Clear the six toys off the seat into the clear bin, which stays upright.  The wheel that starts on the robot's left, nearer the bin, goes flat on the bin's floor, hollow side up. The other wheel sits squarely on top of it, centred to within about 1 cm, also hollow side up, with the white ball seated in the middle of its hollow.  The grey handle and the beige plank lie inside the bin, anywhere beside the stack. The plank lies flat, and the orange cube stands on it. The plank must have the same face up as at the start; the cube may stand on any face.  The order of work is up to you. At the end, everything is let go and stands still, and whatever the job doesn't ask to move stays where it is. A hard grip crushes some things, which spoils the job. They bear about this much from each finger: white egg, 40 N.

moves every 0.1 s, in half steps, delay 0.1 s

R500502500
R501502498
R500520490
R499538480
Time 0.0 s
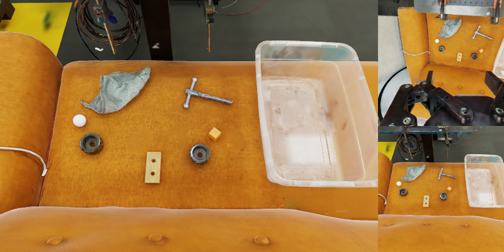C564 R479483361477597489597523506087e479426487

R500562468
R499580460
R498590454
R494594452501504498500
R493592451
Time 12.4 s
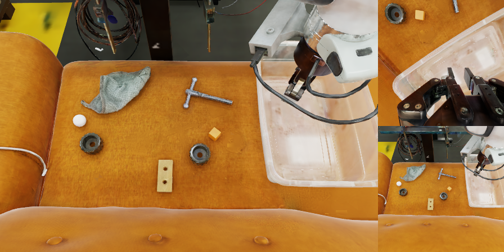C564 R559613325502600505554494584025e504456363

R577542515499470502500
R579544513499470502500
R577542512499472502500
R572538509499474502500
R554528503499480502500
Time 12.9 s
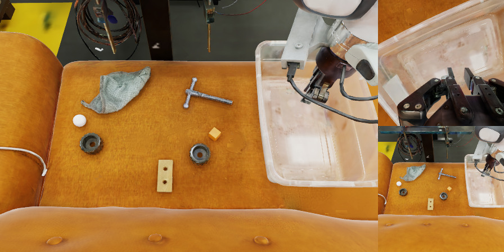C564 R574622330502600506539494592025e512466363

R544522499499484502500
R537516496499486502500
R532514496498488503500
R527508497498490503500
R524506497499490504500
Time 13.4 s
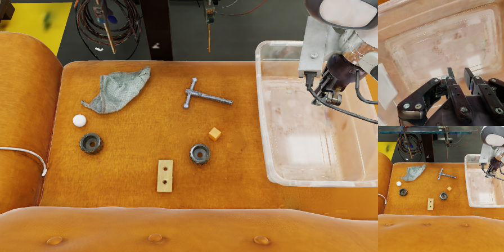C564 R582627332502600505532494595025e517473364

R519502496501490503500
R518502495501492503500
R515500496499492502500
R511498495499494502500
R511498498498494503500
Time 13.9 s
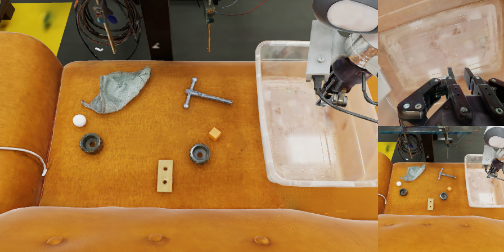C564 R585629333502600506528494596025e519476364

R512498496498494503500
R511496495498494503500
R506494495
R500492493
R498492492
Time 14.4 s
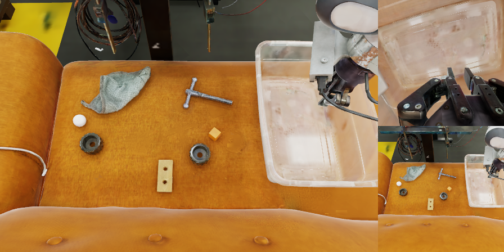C564 R588630334502600505527494596025e520477365

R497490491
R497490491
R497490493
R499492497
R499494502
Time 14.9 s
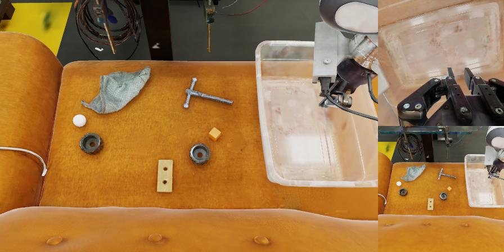C564 R587630332500600504525496597025e520477365

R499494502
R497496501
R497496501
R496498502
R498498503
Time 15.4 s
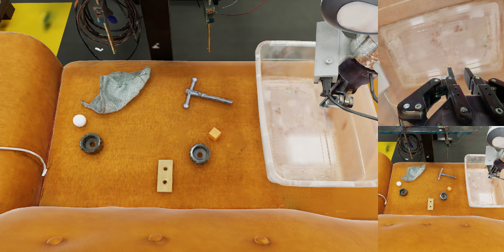C564 R587629332500600505525495597025e520477364

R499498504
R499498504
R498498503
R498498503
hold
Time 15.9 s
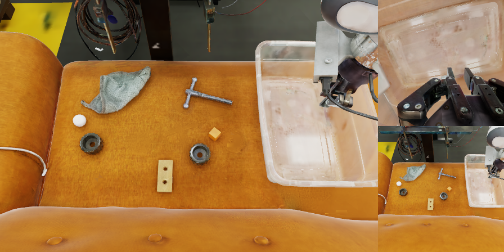C564 R588629332501600505525495597025e520477364

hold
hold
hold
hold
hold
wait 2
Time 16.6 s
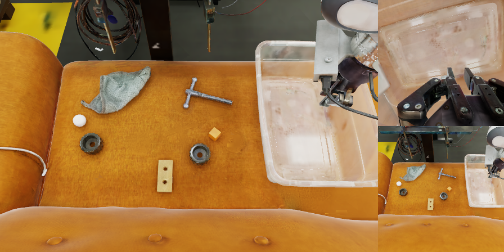C564 R587629333500600505525495597025e519476364

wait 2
R497500498
R493496495
R475480487
R458466480
R433444470500510500500
R415430465500518500500
R409428466500524500500
R410434469501528498500
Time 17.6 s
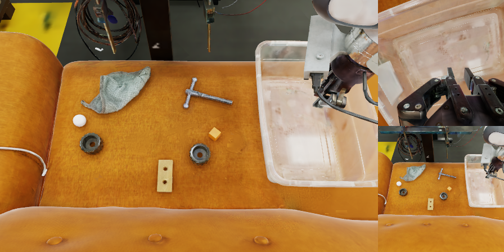C564 R578622328499600505531496595025e514470363

R418442475501528498500
R421456477502530497500
R422466475502532497500
R423474474501534496500
R421484470499534497500
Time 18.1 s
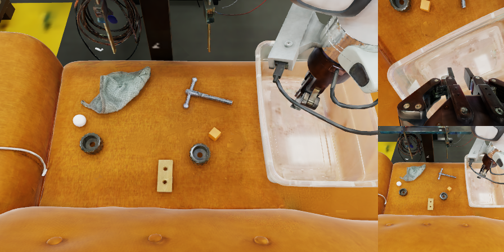C564 R561614321498600505547496588025e504459362

R421490467499536497500
R424496466499536497500
R426504466499536497500
R427514464499538497500
R430520464498536496500
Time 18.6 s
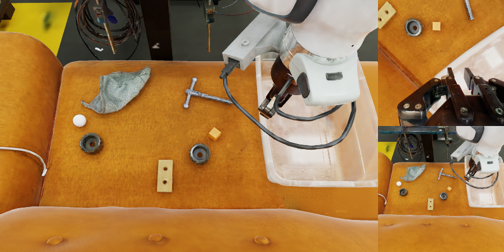C564 R543613315498600506566497575025e497456361

R431528462498538496512
R434536462499538494512
R436542463499538494510
R440552461499538494506
R441560459498538496506
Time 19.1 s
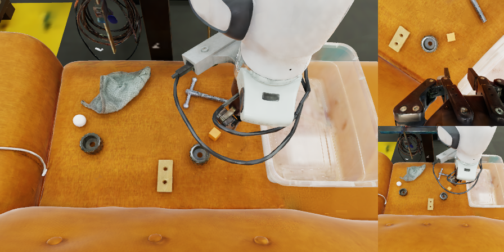C564 R527616309498600506581498558037e492457359

R444564454498538496506
R447570451498536496512
R445574450498536496512
R446574448496536495510
R444578447496536495512
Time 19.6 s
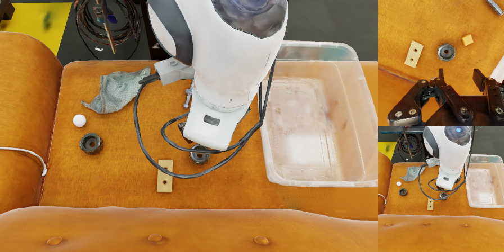C564 R513624305498600507592499538055e487463356

R443578448496536495512
R443578448495534497512
R443580448495532497506
R445580450495530497500
R451576451497528498500
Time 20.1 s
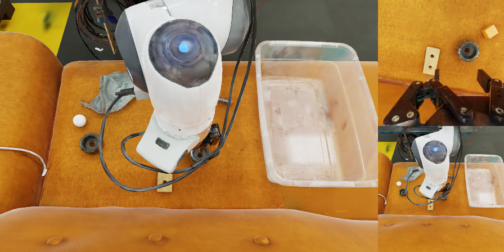C564 R499633299498600507598500518067e481472353

R466564457497522498500
R475558463498518496500
R480552469498514496500
R481546472499512497500
R486540478499510497500
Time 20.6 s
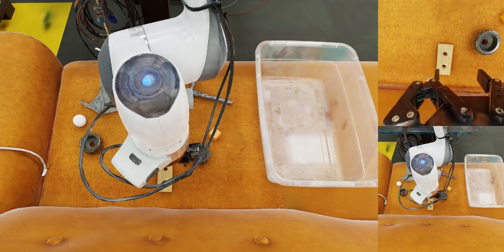C564 R490641294499600505600500506067e477481352

R489538480499508497500
R491536484501508498500
R490534486501508498500
R490534486501508498500
R494532488
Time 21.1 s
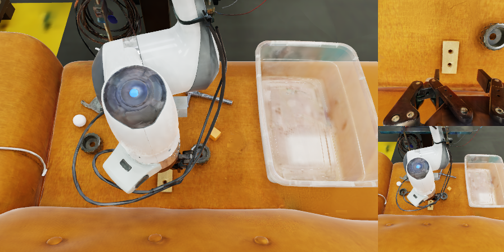C564 R487643292499600505600500501067e476484352

R494532488
R494530488
R497528491
R500526493
R502524494
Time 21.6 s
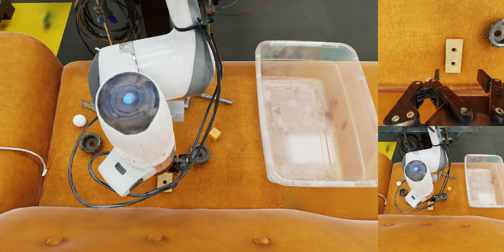C564 R485645290499600505600501499067e475486352

R503522495
R505520496
R505516496
R507508497
R506502499
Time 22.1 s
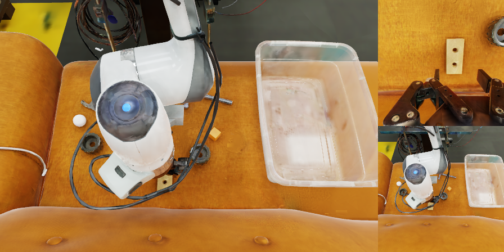C564 R485648290500600505600500498067e475489352

R504498498
R502496501
R499496502
R498496503
R498496503
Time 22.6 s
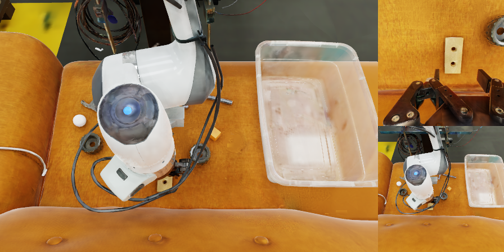C564 R486648289501600505600500499067e475490352

R498496503
R498496503
R498496503
R498496503
R498496503
R498496503
R498496503
R501496503
R501496503
R501496503
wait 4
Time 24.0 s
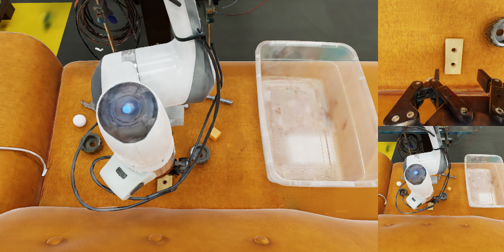C564 R486648290501600506600500499067e475489352

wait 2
R502512508
R502522518
R501546520
R500566517
R500580507
R501586496494500501500
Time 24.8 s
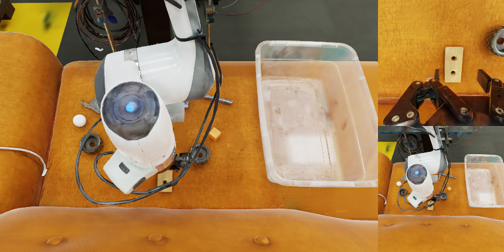C564 R486651295501600508600499499067e475491352

R501580484493498500500
R500572478492498502500
R502560477492498502500
R502550477492498502500
R503538478493498500495
